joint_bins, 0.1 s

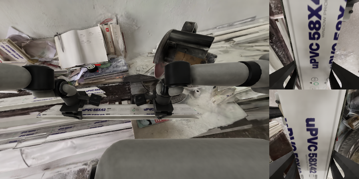R joints -63 43 -76 -141 20 87 -40, 318 -49 57, -1 0 -100, 100 0 -1, 59. L joints -117 67 -131 -109 25 14 -46, 319 307 59, 0 0 -100, -100 0 0, 58. Torso joints 640. Base. Camera 63 61 468, 70 0 -72, -1 -100 -1

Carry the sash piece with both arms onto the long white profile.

128 128 128 128 128 128 128 52 128 128 128 128 128 128 128 51 128 128 132 129
